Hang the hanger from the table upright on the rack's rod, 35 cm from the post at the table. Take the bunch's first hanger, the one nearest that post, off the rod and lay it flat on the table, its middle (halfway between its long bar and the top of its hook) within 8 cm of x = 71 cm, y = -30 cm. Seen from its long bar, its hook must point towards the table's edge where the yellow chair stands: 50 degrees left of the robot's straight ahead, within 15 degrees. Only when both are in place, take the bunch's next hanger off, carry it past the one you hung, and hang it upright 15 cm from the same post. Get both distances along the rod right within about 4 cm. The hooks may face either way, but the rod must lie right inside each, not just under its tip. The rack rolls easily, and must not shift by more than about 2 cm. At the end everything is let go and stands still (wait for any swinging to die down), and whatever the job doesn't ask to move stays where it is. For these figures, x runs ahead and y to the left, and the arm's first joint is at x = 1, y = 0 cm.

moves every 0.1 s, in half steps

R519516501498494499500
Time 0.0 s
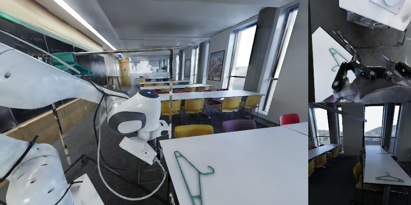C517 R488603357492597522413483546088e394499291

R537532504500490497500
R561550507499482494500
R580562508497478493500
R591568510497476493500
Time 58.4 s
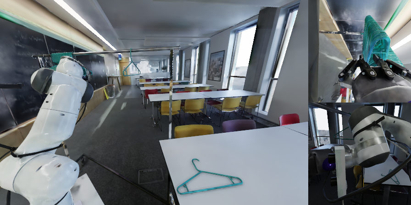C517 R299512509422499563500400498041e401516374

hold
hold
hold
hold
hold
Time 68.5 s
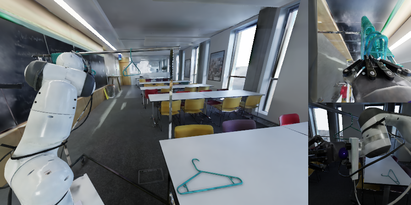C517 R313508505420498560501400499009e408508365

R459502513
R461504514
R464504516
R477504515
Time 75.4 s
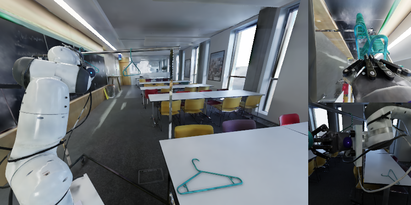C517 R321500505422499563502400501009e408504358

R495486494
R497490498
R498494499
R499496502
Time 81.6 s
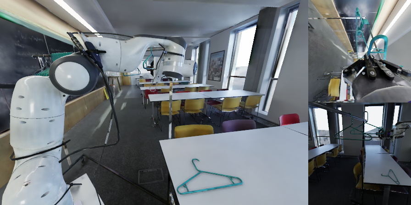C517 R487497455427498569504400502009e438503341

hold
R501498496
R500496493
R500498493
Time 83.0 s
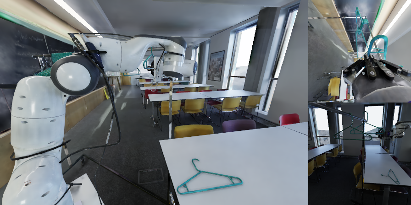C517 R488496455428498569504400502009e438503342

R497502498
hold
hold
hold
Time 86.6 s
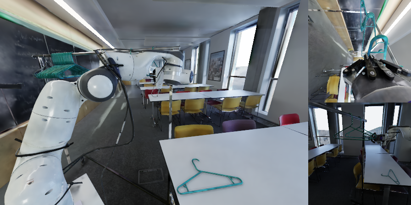C517 R491509474429499570500400499009e446512352

R502494501
R502496501
R501498498
hold
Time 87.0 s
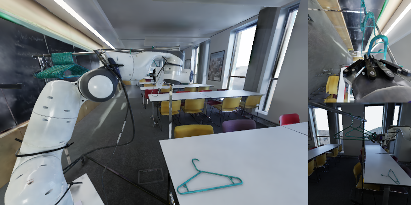C517 R491508474429499570499400498009e446512353

hold
hold
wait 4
R501500498500500500533
R501500498500500500533
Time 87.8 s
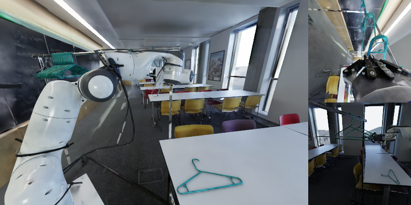C517 R491508475429499570499400498009e446512353

R501500498500500500532
R501500498500500500523
R511502488500500500514
R519502479500500500505
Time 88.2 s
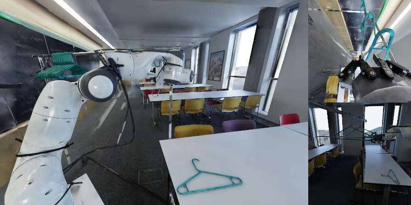C517 R492508474429499570499400498042e446512352

R532502454500500500510
R540502430499498502510
R531502431499496502508
R519502421499496502522
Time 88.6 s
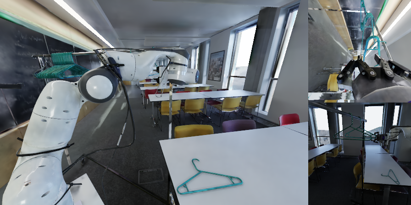C517 R497508468430499571499400498052e448512350

R504504422499496502522
R494506422499496502519
R486504426500496500510
R480504435
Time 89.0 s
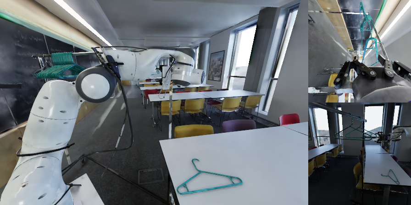C517 R501508459430499571500400498074e449511347

R477504442500496497514
R475508448500496497514
R476510454498496496511
R478512455
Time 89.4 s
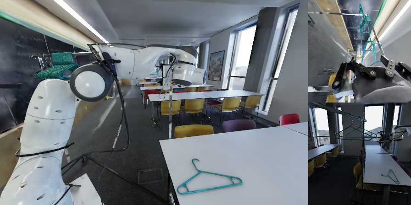C517 R501507454429498571501400498088e447509345

R478512458
R478512458
R478512458
R478512462
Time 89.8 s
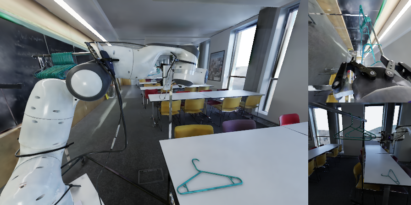C517 R502507450429498571501400499088e447508344

R477512469
R477512474
R476512478
R476512478
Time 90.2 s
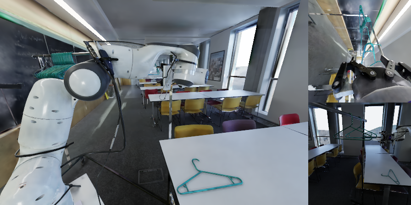C517 R502507449429498571501400499088e446508343

R478512479
R481508482
R488504486
R493502493
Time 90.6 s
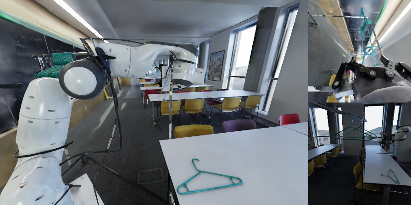C517 R499508447428500570499400499088e445507342

hold
hold
R503502502
R505502503
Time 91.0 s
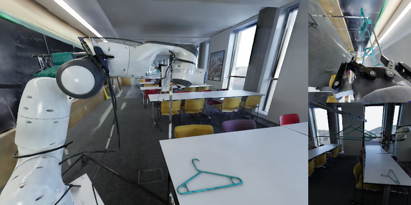C517 R498508446428500570499400499088e444506341

R503500502
R503500502
R503500502
R503500502
R503500502
R503500502
R503500502
R503500502
R503500502
R503500502
R503500502
R503500502
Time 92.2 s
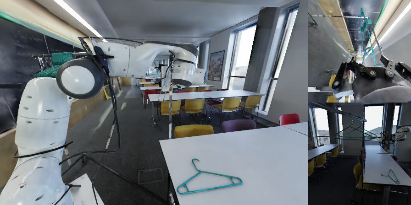C517 R498508446428500570499400499088e444506341

R503500502
hold
hold
hold
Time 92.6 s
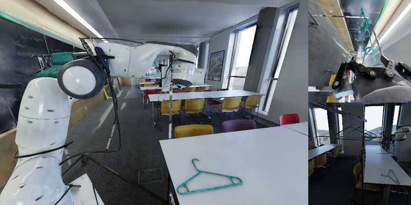C517 R499509446428500570499400499088e444506341

hold
hold
hold
hold
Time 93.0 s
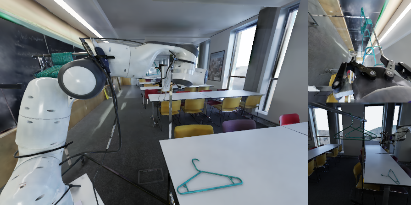C517 R499509447428500570499400499088e444506342

hold
hold
hold
hold
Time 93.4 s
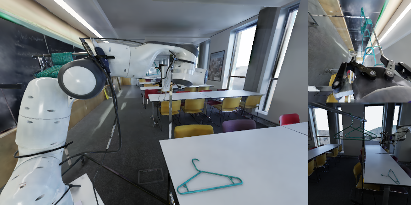C517 R499509447428500570499400499088e444506342

hold
hold
hold
hold
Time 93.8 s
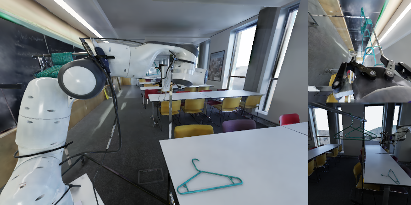C517 R499509447428500570499400499088e444506342

done
